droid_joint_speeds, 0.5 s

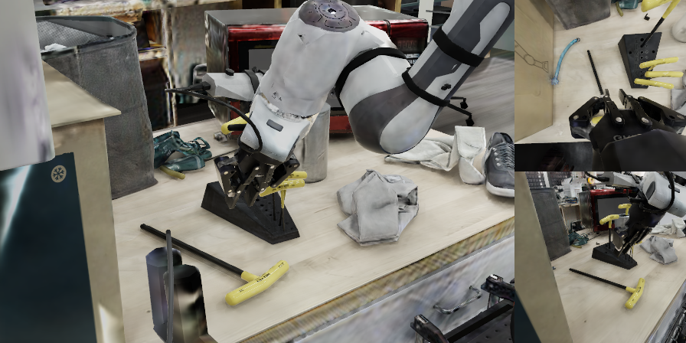R joints 16 -10 18 -152 -41 164 -101, 422 285 120, 49 5 -87, -11 -99 -12, 29. Camera -276 772 533, 74 -55 -40, -60 -80 0

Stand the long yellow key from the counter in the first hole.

[-0.15, 0.26, 0.22, 0.16, -1.55, -0.03, 1.01, 0.67]
